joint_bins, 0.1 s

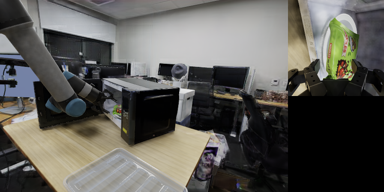R joints -181 -57 120 -204 -108 -76, 657 49 108, 74 -33 -59, 54 -24 81, 66. Camera 150 -577 371, 77 59 -23, 62 -78 6

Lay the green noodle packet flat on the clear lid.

127 130 125 129 129 127 198
